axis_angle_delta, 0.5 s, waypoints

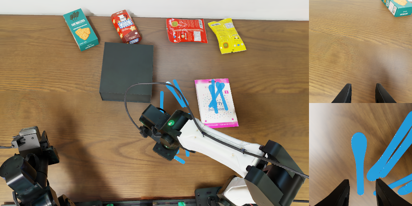R 178 -75 65, -2 -2 -100, 79 -61 0, 28. L 234 310 141, 88 10 -46, 12 -99 1, 25. Camera 31 45 924, 33 -10 -94, -11 -99 7

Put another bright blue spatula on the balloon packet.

right position: -0.6 0.1 -0.5; rotation: -0.77 0.62 -0.11 0.3
left position: 0.0 0.0 0.0; gripper: 2.5
